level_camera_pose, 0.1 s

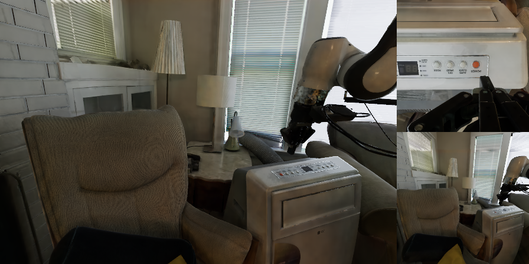R 327 220 617, -4 98 17, -94 2 -35, 0. Camera 584, 1 27 96, 100 -5 0
R582555404496598517406502465000

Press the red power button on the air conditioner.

R580561408496598518406502466000
